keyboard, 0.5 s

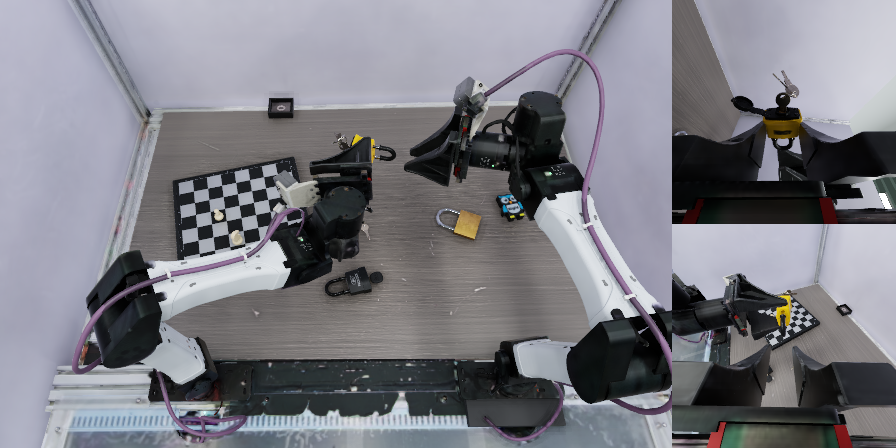R 116 612 477, -95 12 28, 29 10 95, 34. L 29 626 497, 1 6 100, -7 -100 7, 44. Camera 953, -2 87 49, 100 3 0

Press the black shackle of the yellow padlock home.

R> a16 f3 w9 L> f1 x44
